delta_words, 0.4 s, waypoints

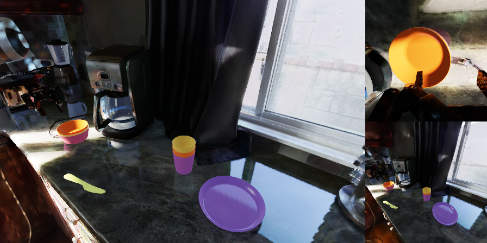R -528 350 715, 22 98 1, -97 22 -8, 74. Camera 480, 0 47 88, 100 -1 0

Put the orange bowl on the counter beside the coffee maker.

R right 2 down 59 away 3 tipaway 0 close 52
